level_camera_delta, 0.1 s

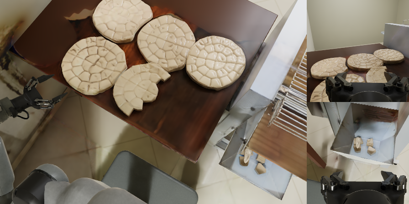R 423 1212 -79, 15 84 52, 96 0 -27, 89. L -341 982 385, 76 28 59, 61 -1 -79, 89. Camera 1217, 0 95 31, 100 0 0

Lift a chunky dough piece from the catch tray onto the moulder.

R503521519498504500468
